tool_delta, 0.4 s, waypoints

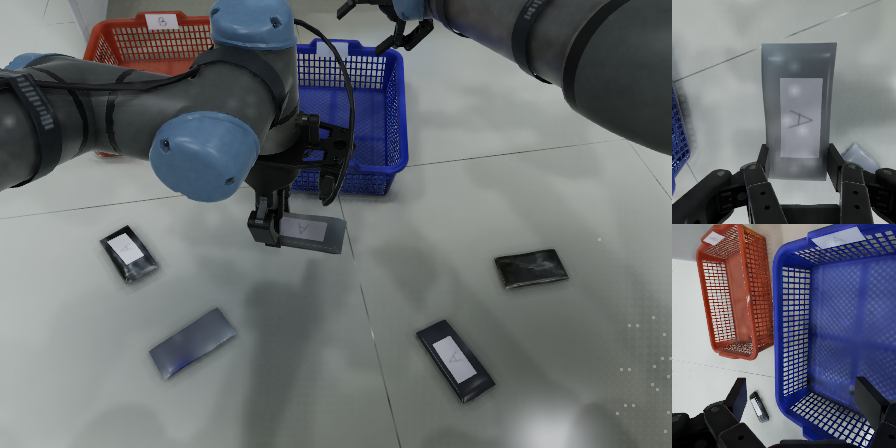R 43 481 746, -70 71 3, 71 70 -2, 88. L -71 561 413, 0 100 0, -16 0 -99, 50. Camera 703, 1 80 60, 100 -2 0

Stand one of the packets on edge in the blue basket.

R502501502500500500500 L522430492494520455460
